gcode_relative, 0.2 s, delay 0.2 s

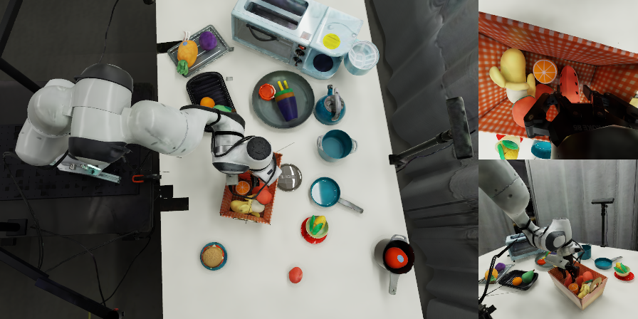R 587 -100 38, 0 0 -100, 1 100 0, 60. Camera 518 -342 1285, 1 23 -97, 100 -4 0

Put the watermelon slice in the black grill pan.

G91 G1 X0.9 Y-0.2 Z-0.6 A0.0 B0.0 C0.0 S55.8
